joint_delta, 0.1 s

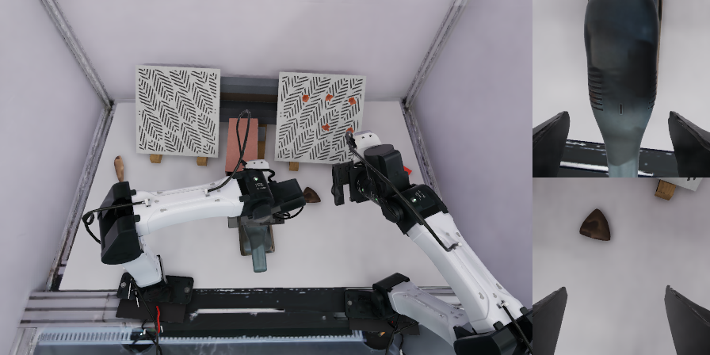R joints 28 56 56 -42 6 6, 250 -189 221, 71 26 -66, 35 -94 0, 79. L joints -67 95 82 -72 -29 -75, 170 48 155, 48 13 -87, 18 -98 -5, 81. Camera -173 -6 928, 51 4 -86, 8 -100 0

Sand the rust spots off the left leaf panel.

R500500500500500500501 L536427500467507547500
